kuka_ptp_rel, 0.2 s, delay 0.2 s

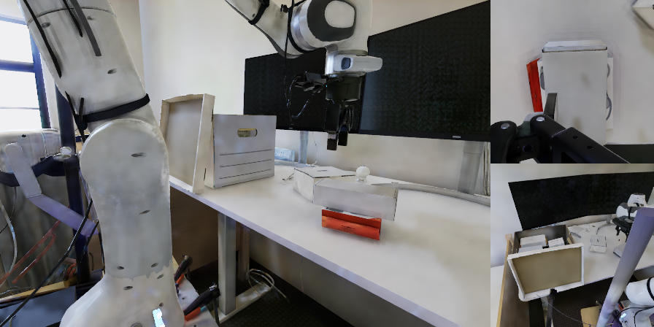R joints -13 -18 4 -130 3 113 60, 455 -66 180, 1 3 -100, 94 35 2, 87. Camera -60 -428 253, 54 82 -19, 83 -55 0

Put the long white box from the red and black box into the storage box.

PTP_REL {A1 0.06, A2 0.26, A3 -0.03, A4 -0.22, A5 0.07, A6 0.48, A7 -0.19}
GRIP(87.6)
